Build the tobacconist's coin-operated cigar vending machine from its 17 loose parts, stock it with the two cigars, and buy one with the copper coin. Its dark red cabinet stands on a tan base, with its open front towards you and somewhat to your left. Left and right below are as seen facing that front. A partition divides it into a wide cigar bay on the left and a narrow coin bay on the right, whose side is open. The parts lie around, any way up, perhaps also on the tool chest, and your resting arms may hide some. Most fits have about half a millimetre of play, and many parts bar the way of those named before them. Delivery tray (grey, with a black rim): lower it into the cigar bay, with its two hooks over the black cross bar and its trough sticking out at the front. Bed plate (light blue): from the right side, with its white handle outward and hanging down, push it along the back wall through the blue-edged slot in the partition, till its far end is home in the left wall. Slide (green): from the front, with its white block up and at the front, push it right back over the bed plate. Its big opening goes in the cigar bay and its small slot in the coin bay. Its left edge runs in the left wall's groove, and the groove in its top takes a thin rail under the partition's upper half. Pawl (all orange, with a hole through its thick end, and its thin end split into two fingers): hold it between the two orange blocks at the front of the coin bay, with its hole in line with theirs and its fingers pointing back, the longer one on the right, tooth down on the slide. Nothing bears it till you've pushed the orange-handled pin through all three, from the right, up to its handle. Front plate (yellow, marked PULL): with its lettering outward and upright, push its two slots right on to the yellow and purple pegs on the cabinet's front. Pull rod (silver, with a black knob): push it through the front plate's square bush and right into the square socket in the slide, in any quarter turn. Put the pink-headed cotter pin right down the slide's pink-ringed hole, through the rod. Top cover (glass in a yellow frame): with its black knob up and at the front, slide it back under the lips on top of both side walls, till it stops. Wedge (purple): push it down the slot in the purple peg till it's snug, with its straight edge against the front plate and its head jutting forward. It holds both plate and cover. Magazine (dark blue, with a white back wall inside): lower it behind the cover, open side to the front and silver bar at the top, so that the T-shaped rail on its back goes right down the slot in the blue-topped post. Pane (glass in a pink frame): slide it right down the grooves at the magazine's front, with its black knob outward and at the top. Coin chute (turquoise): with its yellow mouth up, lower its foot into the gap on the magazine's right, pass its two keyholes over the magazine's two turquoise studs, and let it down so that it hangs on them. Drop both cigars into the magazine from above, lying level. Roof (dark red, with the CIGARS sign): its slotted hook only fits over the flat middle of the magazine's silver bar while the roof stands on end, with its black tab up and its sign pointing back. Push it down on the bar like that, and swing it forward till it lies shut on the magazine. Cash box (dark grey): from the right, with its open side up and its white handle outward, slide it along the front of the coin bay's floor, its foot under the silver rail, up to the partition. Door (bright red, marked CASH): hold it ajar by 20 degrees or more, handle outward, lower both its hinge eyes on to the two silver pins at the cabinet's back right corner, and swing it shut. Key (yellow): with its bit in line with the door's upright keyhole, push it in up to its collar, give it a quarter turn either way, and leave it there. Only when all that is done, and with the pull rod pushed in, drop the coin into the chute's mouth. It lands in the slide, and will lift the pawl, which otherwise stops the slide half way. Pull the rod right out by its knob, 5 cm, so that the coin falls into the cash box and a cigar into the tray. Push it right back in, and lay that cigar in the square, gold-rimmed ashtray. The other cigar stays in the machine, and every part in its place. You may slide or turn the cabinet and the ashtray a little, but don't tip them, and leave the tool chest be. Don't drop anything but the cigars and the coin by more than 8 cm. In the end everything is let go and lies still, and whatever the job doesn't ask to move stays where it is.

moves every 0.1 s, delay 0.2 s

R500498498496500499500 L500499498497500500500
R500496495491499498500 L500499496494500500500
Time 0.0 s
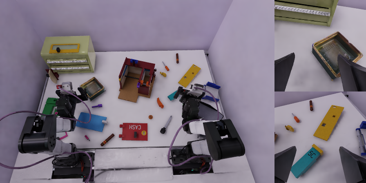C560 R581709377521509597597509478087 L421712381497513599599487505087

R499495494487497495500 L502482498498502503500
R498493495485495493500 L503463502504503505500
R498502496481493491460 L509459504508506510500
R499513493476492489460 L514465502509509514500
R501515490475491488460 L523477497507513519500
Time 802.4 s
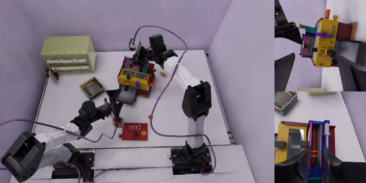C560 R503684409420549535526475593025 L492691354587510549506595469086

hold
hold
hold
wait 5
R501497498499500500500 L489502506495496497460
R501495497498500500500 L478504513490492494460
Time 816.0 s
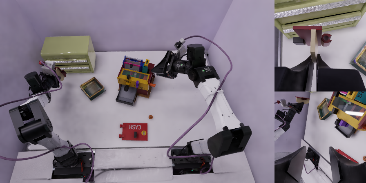C560 R527657370423542548559575528047 L397704399516532593598506481005

R487483492514488490500 L537462493519513508495
R487483493513489491500 L534467492517512508495
R486481492514488492500 L539464491518513508495
R486482491515488492500 L539461491519513508495
R487483492514489492500 L537465490518512507495
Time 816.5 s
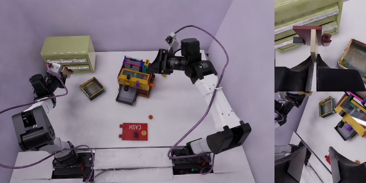C560 R521652368421543543561564547047 L409697397528520594594514469005

R485483492515488492500 L541465488519513507495
R485483493515488492500 L542464487520514508495
R486484494514488492500 L541466486519513507495
R484485493514488492500 L543465485520514507495
R483486493515488493500 L543464484520514507495
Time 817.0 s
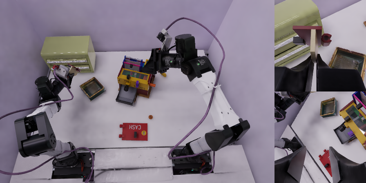C560 R515647366418543539557551564047 L423690394542509590588523457005

R484487492514489493500 L540467484519513507495
R483487493513490495500 L542467482519513507495
R483486495512491496500 L542467481520513506495
R484487495510492497500 L540470481519512505495
R489489496508494498500 L540470480519512505495
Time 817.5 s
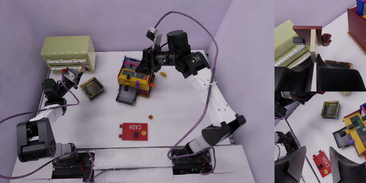C560 R508644364416543534551538577047 L439682390556497583578535448005

R495492497506496498500 L540470479520512505495
R500493498504498499500 L537471479519511505495
R501493498503499499500 L538470478520512504495
R500492498503499500500 L538471477520512504495
R500492498503499500500 L536473478519511503495
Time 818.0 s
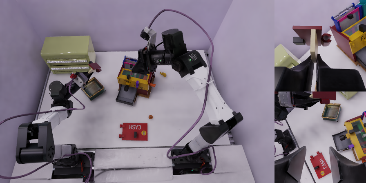C560 R505643364416543532548534581047 L453675385569489572568545442005

R500493498 L537474476519512503495
R500496498 L537474476519512503495
R499499498 L534476477518511502495
L535476477518511502495
L536476478519511502495
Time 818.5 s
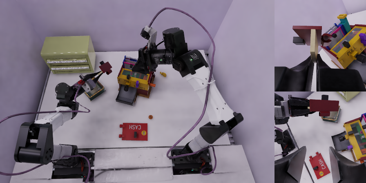C560 R505641364415542532547532582047 L470668377582480554554558439005

L533477480518510501495
L535476480518511501495
L532475481518510500495
L530475482518509500495
L521480486514506499495
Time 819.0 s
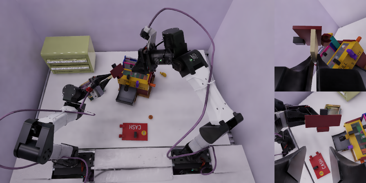C560 R505641363415543532547532582047 L483663370589476538544567441005

L517484489512505499495
L514486491509504499495
L515487492508504498495
L513487492507503498495
L511489494507502498495
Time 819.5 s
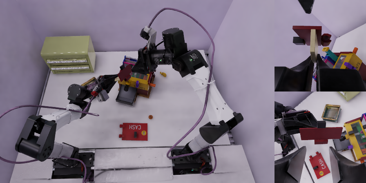C560 R505641363415543532547532582047 L492659365593473524537575444005

L509490495506502498495
L508489495506502498495
L508490495505502498495
L508489494505501498495
L506490496505501498495
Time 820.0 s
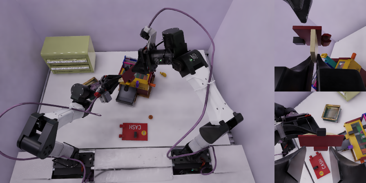C560 R505641363415543532547532582047 L496658363594472519534576445005

L503491498504500498495
L500493500504499498495
L499493499503498498495
L499493499504498498495
L499493499503498498495
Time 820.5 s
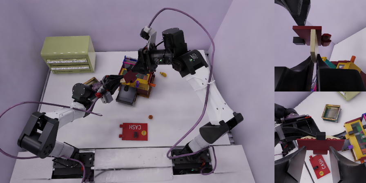C560 R505641363415543532547532582047 L498658362594472517533577445005

L499493499503498498495
L499494500502498498495
L498495501
L498496501
L498497501
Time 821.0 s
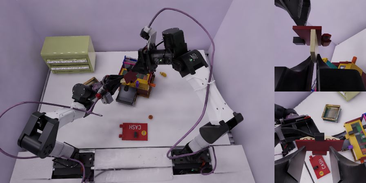C560 R505641363415543532547532582047 L498657362594470516534578448005

L498498500
hold
hold
hold
hold
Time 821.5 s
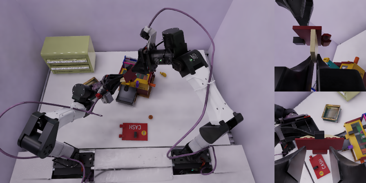C560 R505641363415543532547532582047 L498656362593469518536578448005

L500502500
L500503500
L500503500
L500503500
R492501504500499499500 L500503500
R486501507 L500503500
R482501509 L500503500
R482504508 L501503500
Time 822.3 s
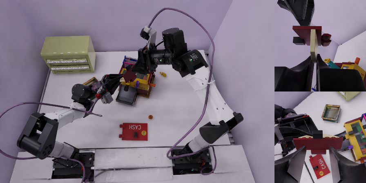C560 R504641364415543532547532582047 L498655362593469518536578449005

R486504506 L501502500
R489502505 L500502500
R490501505501500501500 L501502500
R490503506 L500501501
R490505506 L500501501
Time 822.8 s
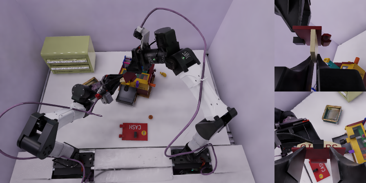C560 R499643366416544531546531583047 L498655362593469518536578449005

R490506506
R490506505
R492505504
R495504503
R496503503
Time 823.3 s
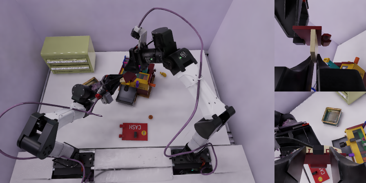C560 R497644367415543531546531583047 L498656362593469518536578449005

R497502502
R497502502
R498502501
hold
R500498500
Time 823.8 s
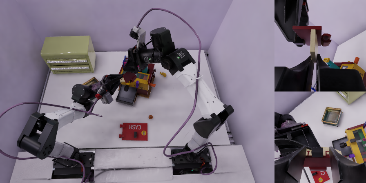C560 R496645368416544531546531583047 L498656362593469518536578449005

R500498500
R500498500
R500498499
R500498499
R500498500
R501498500
R501498500
R501498500
R501498500500500500460
R501498500500500500460
R501498500500500500466
R500500499500499500480
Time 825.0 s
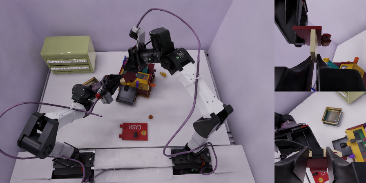C560 R496645368416544531546531583028 L498656362594469518535578448006

R500500499500499500480
R500500499500499500480
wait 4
L501500500500500500514
L500500500500500500514
L500500500500500500513
hold
